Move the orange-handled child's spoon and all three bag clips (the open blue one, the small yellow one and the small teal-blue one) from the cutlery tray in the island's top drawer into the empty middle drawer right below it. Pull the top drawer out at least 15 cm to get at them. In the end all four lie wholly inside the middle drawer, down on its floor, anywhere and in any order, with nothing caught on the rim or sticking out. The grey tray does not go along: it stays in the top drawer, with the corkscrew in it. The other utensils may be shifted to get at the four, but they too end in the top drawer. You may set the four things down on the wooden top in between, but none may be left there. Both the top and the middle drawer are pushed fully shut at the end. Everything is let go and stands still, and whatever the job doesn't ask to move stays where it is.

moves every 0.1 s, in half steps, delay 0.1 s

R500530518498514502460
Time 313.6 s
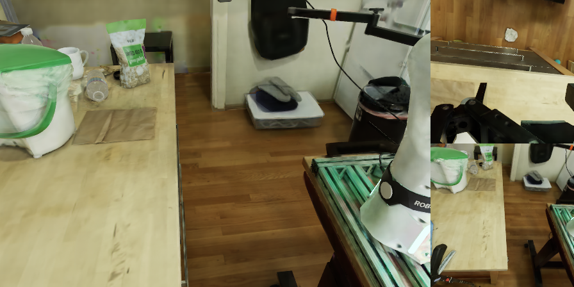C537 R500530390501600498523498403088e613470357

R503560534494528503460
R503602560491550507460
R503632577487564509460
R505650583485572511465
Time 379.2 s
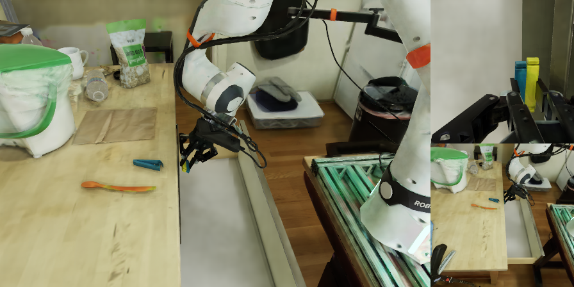C537 R474656428449585484415448493024e535504383

R490494497
R517500485504498502490
R543506474508500503490
R576520457516502505490
R612532442522504506490
R613564432516502501490
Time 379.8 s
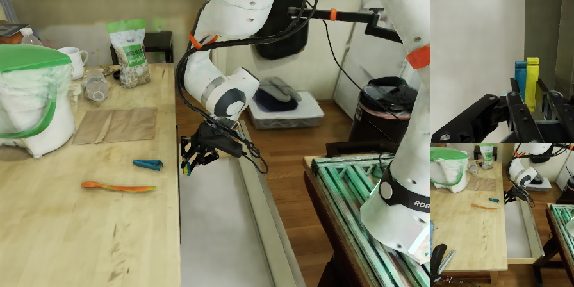C537 R476658425447584488416446493024e534504382

R599586429508502501490
R562610433
R534628435498498502490
R515640441
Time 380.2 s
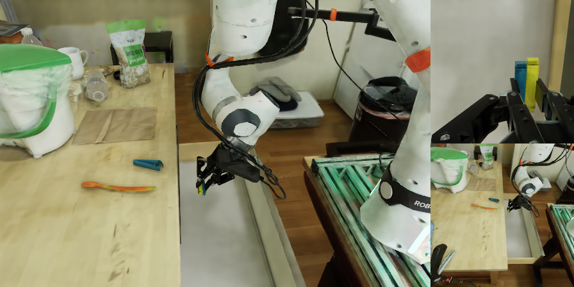C537 R487671414446584492416446493024e530509381

R500646450498500500490
R481642466502500500490
R468638477506500499490
R471622491508500499490
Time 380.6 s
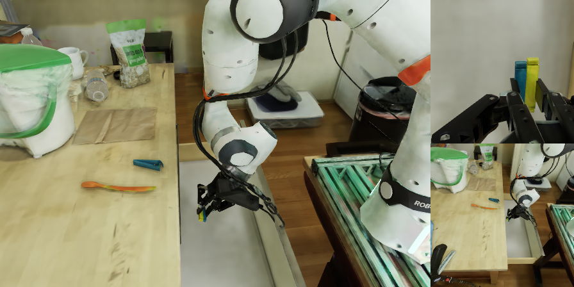C537 R486690405447584490416446495024e523525381

R478608498508500499490
R495598508508500499490
R507592515508500499490
R515578517508500499490
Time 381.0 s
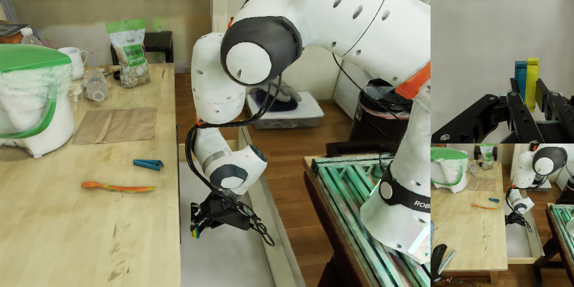C537 R481706402447584491416446495024e518540378

R518564518506500499490
R519548516506500499490
R519536514506500501490
R517524514506502501490
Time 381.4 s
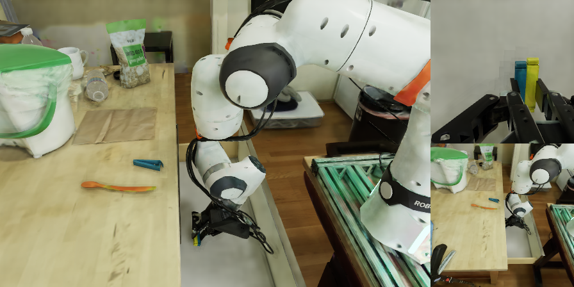C537 R481715402448585491415447494024e518550378

R517516514506500501490
R517512512
R517510512
R517508512
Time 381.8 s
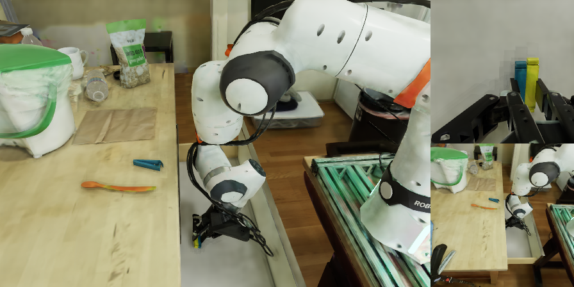C537 R482718402448585491415447494024e518552378

R517504512
R517502512
R517500512
R515500511
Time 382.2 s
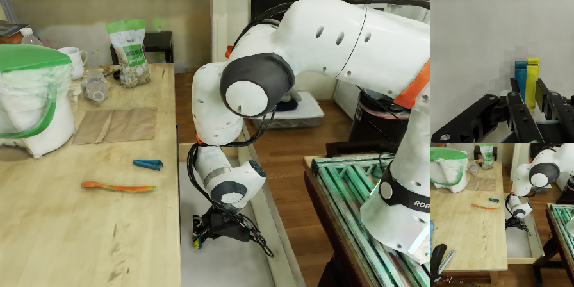C537 R482718402448585491415447494024e518553378

R515500511
R513498509
R511496507
R508494503
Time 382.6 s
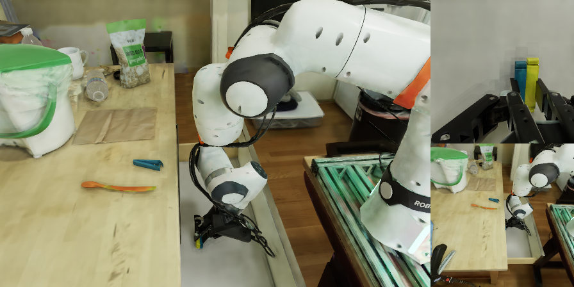C537 R483719403448585493415447493024e518554379

R504494498
R500494496
R501494494
R499494494
R499494494
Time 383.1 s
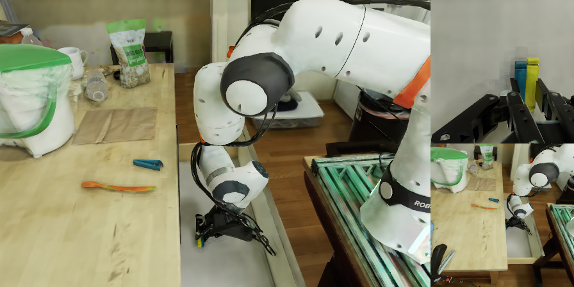C537 R484719404448585494415447492024e518554379

R496494496
R494494497
R496496500
R496498500
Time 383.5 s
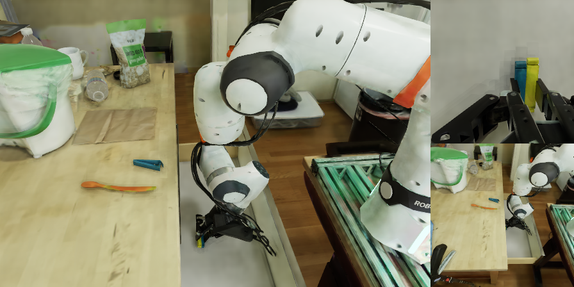C537 R484719404448585493415447493024e518553379

hold
hold
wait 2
R502500500500500500514
R502500500500500500513
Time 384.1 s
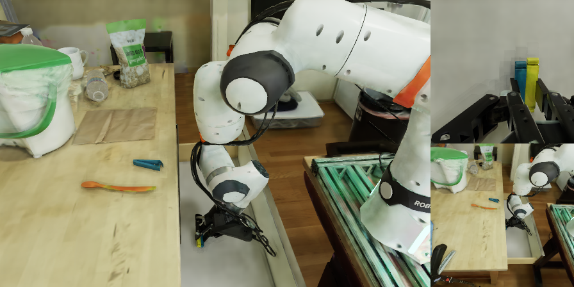C537 R484718404447585493415447493024e518553379

R508474501500500500513
R514448503500500500506
R514404503
R510370505
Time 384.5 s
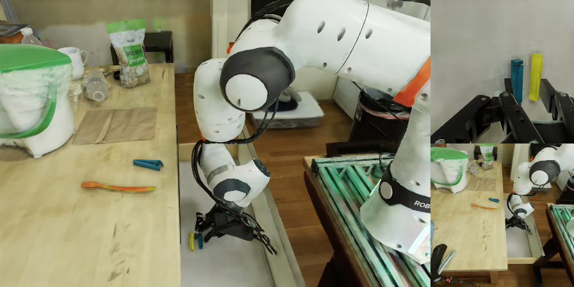C537 R485716403448585493415447493037e518549379

R510342505
R514328503
R528318499493492491500
R543314496485486483500
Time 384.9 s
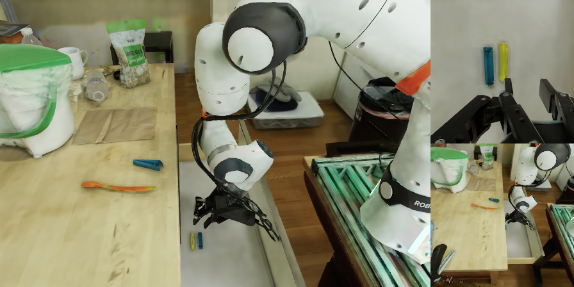C537 R485697404446584493416446493037e521531379

R552310499480484476500
R554306503478484476500
R550304502480484476500
R546304498484484476500
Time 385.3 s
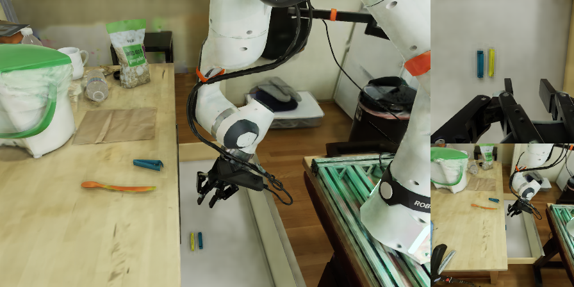C537 R490671404456587479413453488037e531508379

R535304489500474480500
R524306480514462483500
R510306473523456488500
R501308466527452488500
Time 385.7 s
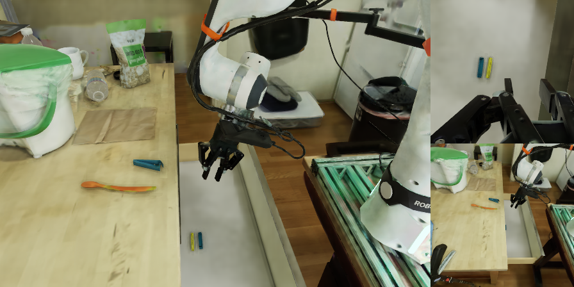C537 R494648403466589470412459476037e545489375

R491308463529452491500
R487310465531452493500
R463328463531448495500
R442346457529444495500
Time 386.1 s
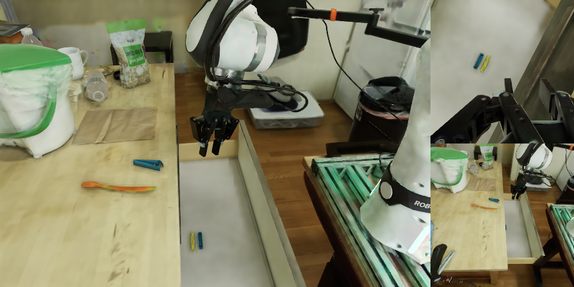C537 R493618398482595475424471443037e568473363

R410386454529440493500
R380420455531438491500
R349454456533438489500
R329478459533438485500
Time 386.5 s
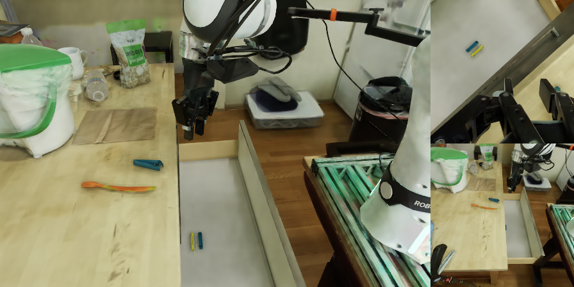C537 R483600389490598484448481417037e579469359

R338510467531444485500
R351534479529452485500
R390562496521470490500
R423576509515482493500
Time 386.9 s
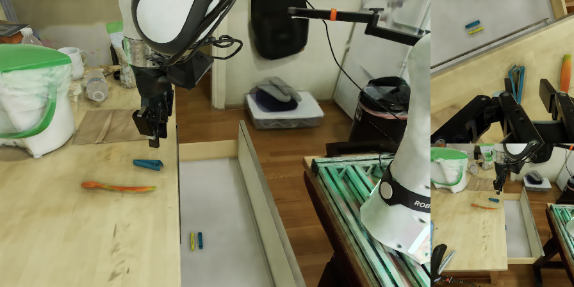C537 R465599380498600495474495404037e567473357

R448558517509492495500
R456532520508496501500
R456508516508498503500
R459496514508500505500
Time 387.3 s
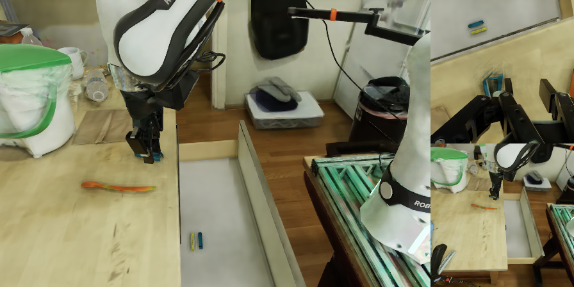C537 R462608380503600497479498402037e557477356

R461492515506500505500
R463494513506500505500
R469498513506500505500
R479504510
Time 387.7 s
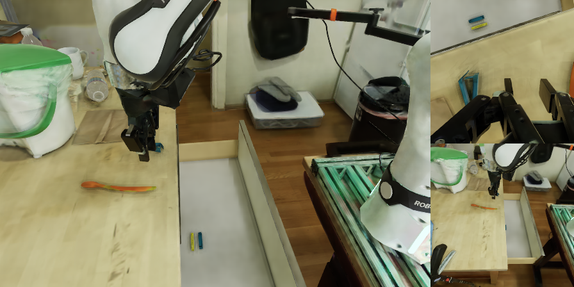C537 R459607381501600498479499402037e556477356

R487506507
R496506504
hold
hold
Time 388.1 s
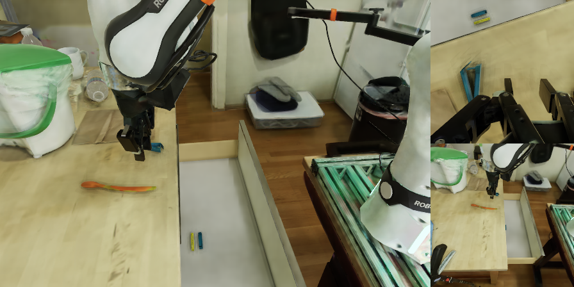C537 R457608382500600500480500402037e554478356

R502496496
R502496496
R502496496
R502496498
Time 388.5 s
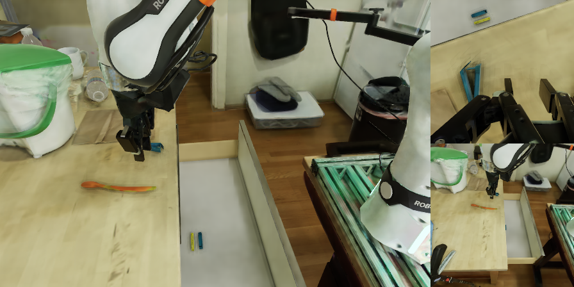C537 R457608382500600500479500402037e554479356

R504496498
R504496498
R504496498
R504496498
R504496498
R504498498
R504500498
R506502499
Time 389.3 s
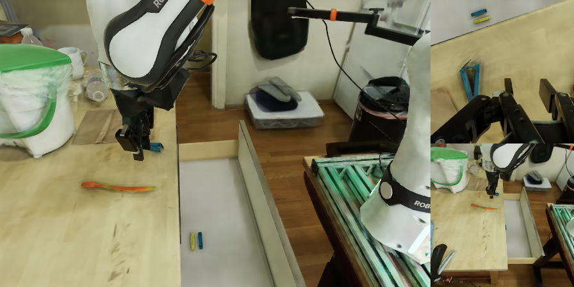C537 R457607382500600500479500402037e554478356

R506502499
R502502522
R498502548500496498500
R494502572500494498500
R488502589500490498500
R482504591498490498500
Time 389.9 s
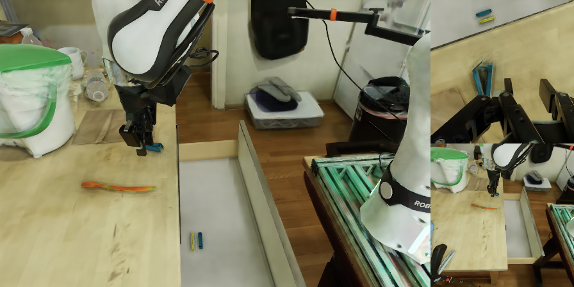C537 R458607388500600501479501402037e554478357

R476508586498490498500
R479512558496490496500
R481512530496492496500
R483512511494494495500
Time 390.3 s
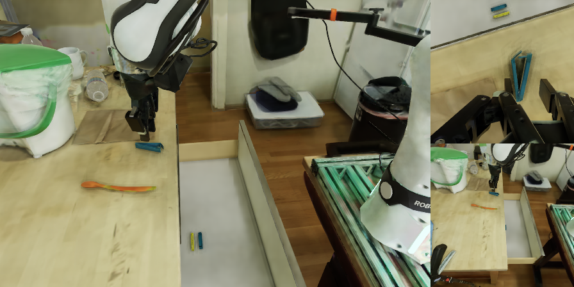C537 R457606399499600502481502402037e553480360

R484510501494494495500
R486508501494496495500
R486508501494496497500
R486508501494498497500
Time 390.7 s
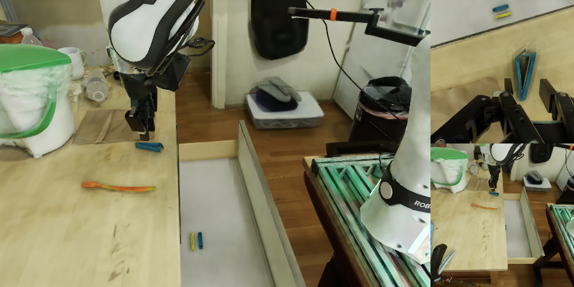C537 R456607400500600502483502401037e552480360

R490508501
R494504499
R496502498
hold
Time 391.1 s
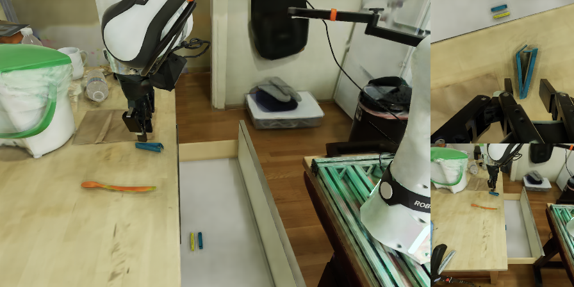C537 R455608400501600500484500401037e549482361

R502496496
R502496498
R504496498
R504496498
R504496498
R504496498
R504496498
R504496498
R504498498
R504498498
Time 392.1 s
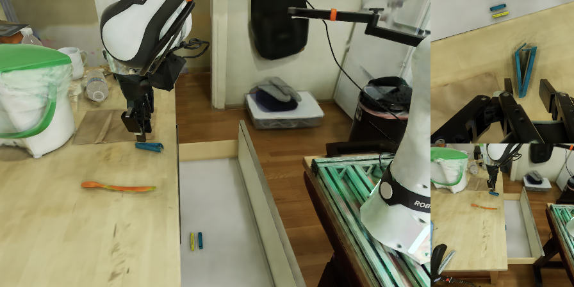C537 R454608400501600500484500401037e549482361

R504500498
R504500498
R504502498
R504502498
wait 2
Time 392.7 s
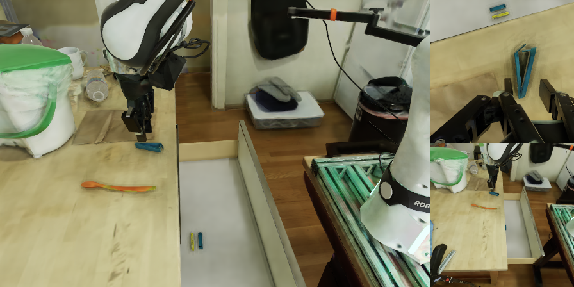C537 R455608400501600500484500401037e550482361

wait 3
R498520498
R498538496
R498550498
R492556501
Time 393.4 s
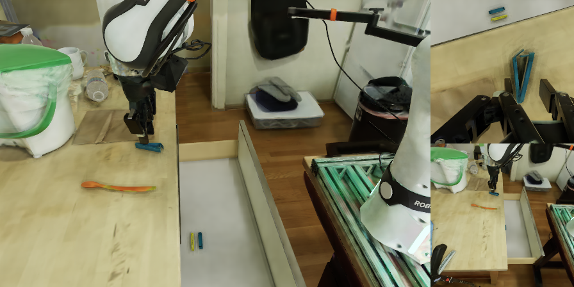C537 R456609399502600499484499401037e549482361

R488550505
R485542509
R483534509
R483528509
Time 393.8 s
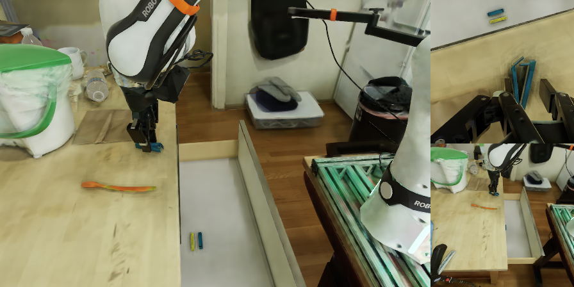C537 R457614398502600499483499401037e547483361

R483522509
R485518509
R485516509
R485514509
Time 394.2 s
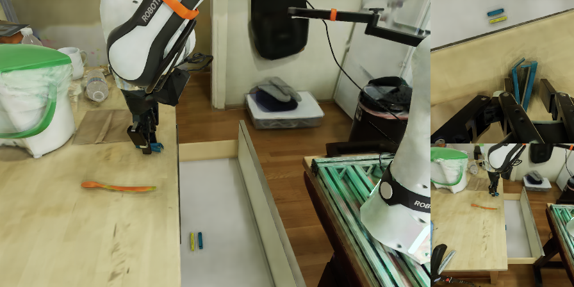C537 R457616398502600499483500401037e547484361

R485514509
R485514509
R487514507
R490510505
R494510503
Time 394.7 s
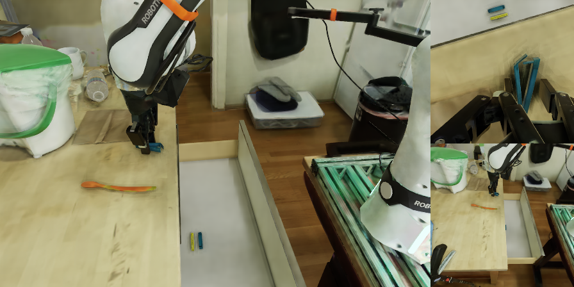C537 R456616399501600500483500401037e546484361

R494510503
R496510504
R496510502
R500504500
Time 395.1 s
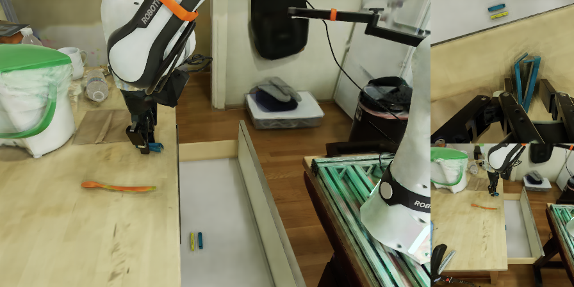C537 R456616399500600500483500401037e546484362

R502500498
R502500498502498500463
R502500498502498500463
R504500498500498500467
R506500497500500498477
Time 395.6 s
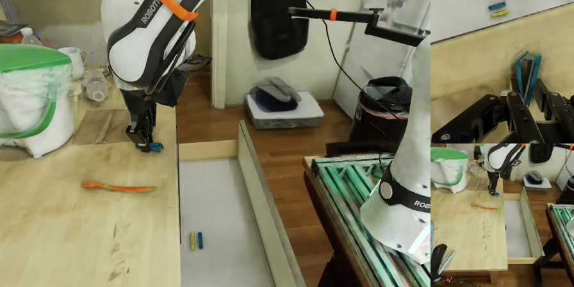C537 R455616399500600500483500401023e546484362

R508498497500498498480
R508498497500498498480
R508498497500498498480
R508498497
R508498497
R508498497
R508498497
R506470499
R504444498
R523418492500508498490
R541398488500514498490
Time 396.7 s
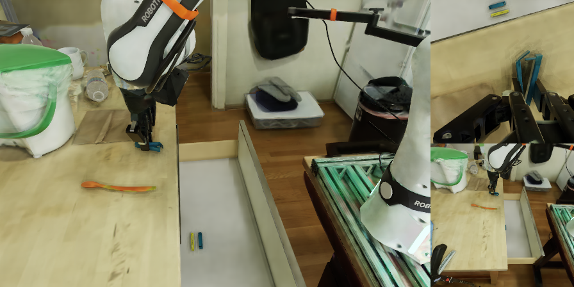C537 R455615399499600500484500401019e548483361

R593408474502536496490
R642430460505554494490
R682458444505566494490
R701476434504572496490
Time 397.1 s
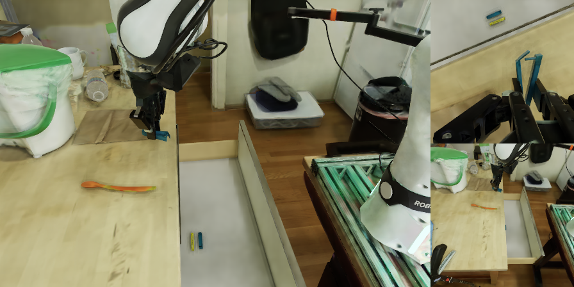C537 R461606398500600500471500404019e556478360

R687508430506576503490
R669536429507580507490
R635580432507580511490
R604612435507578513490
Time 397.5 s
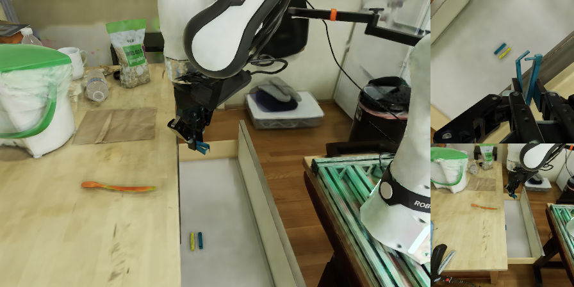C537 R489609388503600502435503424019e574470358

R576638438507576513490
R557654443507574511490
R543666450507574511490
R534676455507574509490
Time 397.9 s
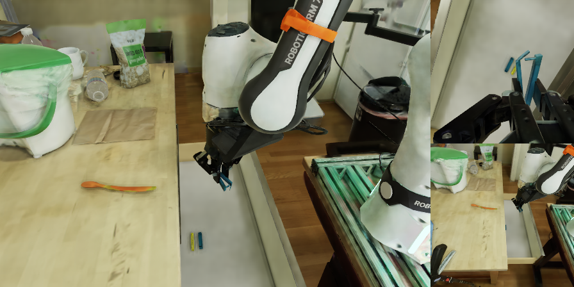C537 R502628379497600505411500454019e569473357

R523676464505564507490
R512674473504552504490
R499668484502534500490
R486666495498520500490
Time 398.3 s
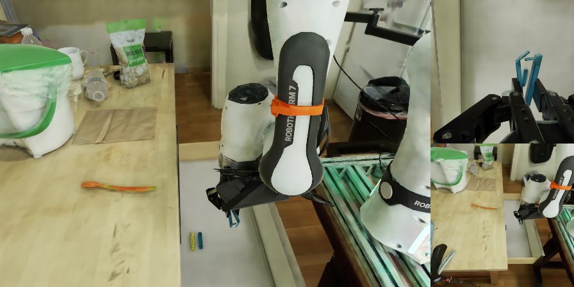C537 R508652373496600508402497481019e544486356

R476664504496512500490
R469664509494510499490
R467664509494508499490
R467664507494506499490
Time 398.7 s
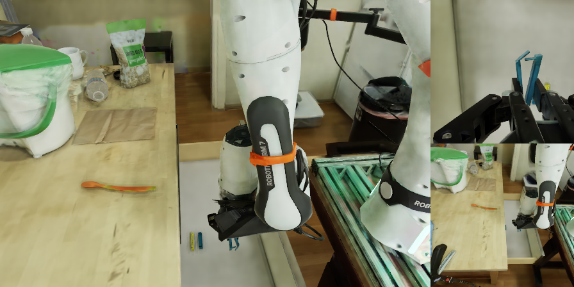C537 R509671372498600507401499485019e528504359

R467660505492504499490
R467656505492502501490
R469638505494500501490
R473620508
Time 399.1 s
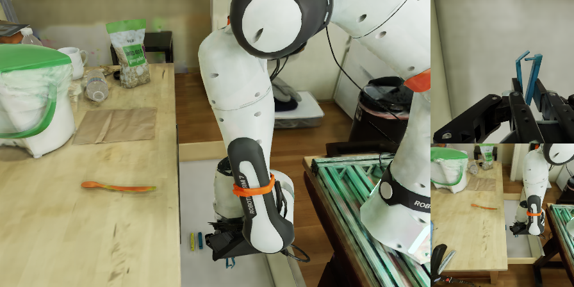C537 R507692372500600503401501488019e518525365

R477606508
R479598506
R482584504
R483572507
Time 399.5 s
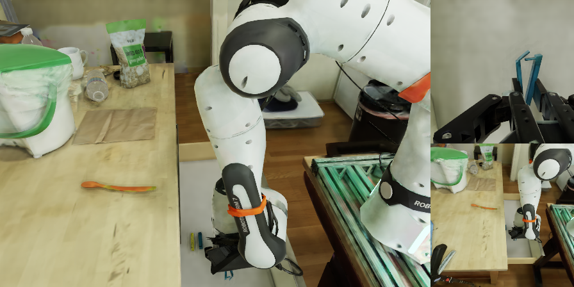C537 R507710372501600502401501489019e515542368

R485556507
R487544507
R487532507
R487522507
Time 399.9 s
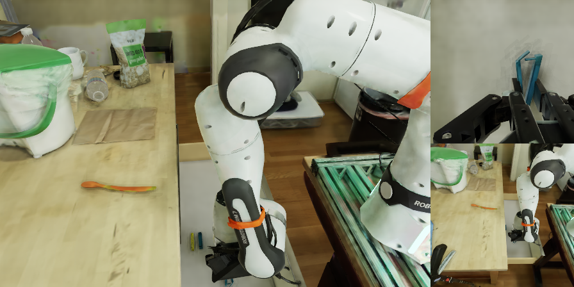C537 R507717372501600502401501489019e515550368

R487518507
R489514507
R489510507
R487508507
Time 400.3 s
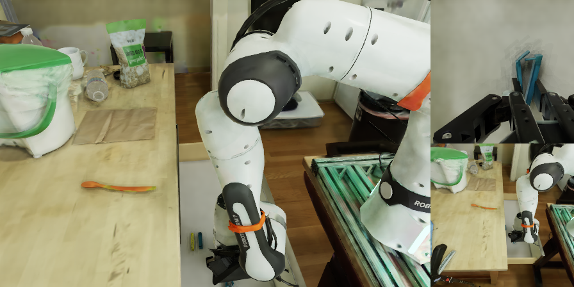C537 R507720371500600502401501489019e515552368

R487506507
R487504507
R489504507
R493502505
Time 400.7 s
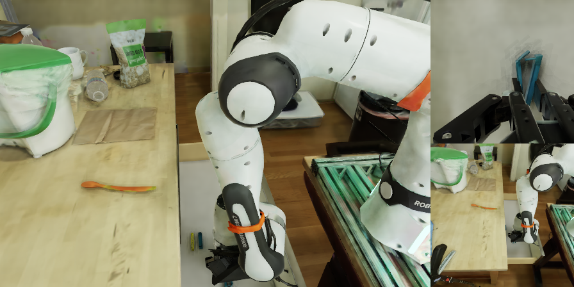C537 R506720372500600502401500488019e515553368

R498502502
hold
hold
hold
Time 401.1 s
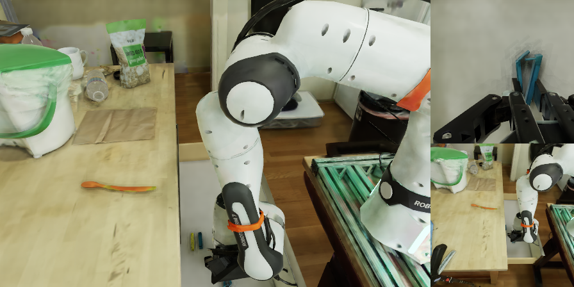C537 R506721372499600502401499488019e515554369

hold
hold
R500498500500500500514
R500498500500500500513
R500468500500500500513
